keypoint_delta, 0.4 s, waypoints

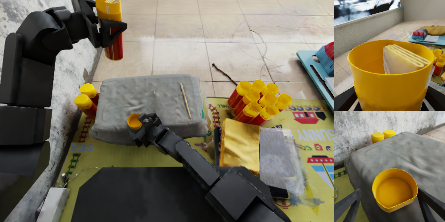R -121 555 252, -75 34 56, 60 2 80, 86. L -139 231 424, 76 17 62, 60 17 -78, 63. Base. Camera 775, 0 87 49, 100 0 0

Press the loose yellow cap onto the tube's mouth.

R495502502503499506499499498 L500500500486496518514504482 B500500500
